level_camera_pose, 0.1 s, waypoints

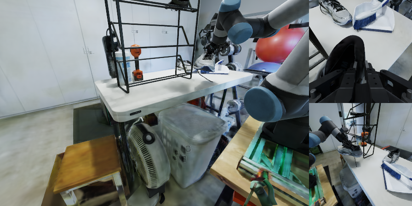R 377 68 841, 19 73 66, 98 -7 -21, 12. Camera 260, -1 43 90, 100 2 0
R594517460519573566598493479012

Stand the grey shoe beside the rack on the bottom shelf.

R566524451535572559581509441000
